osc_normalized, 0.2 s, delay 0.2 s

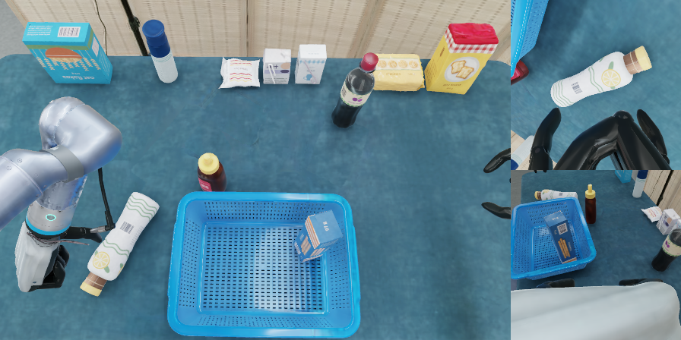R 410 -351 305, 19 76 -62, 97 -24 0, 52, tips -14 89 123, -27 132 142, -29 79 90, -40 82 72, -55 80 61. L 311 308 159, 32 -17 -93, -54 78 -33, 86, tips 20 78 133, 33 150 139, 32 78 86, 43 81 68, 57 78 58. Camera 214 4 832, 37 0 -93, 4 -100 2

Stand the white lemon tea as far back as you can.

[0.000, 0.000, 0.000, 0.000, 0.000, 0.000, -0.11, 0.000, 0.000, 0.000, 0.000, 0.000, 0.000, 0.000, 0.000, 0.000, 0.000, 0.000, 0.000, 0.000, 0.000, 0.000, 0.023, -0.016, -0.041, -0.060, -0.064, 0.399, -0.81, 0.000, 0.000, 0.000, 0.000, 0.000, 0.000, 0.000, 0.000, 0.000, 0.000, 0.000, 0.000, 0.000, 0.000, 0.000]
